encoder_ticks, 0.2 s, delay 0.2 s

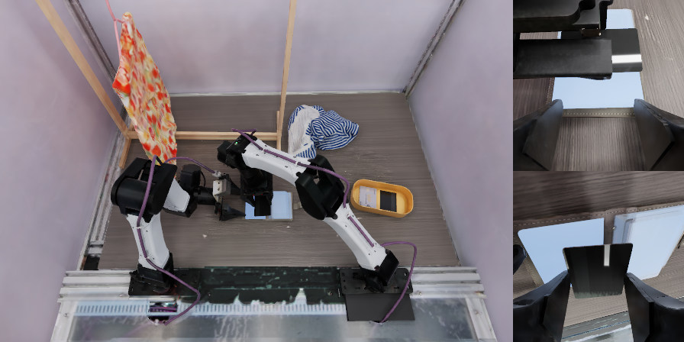R joints 51 142 123 -83 9 53, 252 19 34, -1 -25 -97, -1 -97 25, 53. L joints -14 111 27 45 72 38, 249 82 25, 0 -98 -20, -100 0 0, 71. Camera -169 20 968, 50 1 -87, -1 -100 -2
2633,3666,3450,1109,2148,2650,53,1887,3310,2352,2563,2868,2480,71

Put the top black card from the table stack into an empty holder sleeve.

2629,3669,3437,1130,2148,2644,41,1887,3310,2352,2563,2868,2480,70
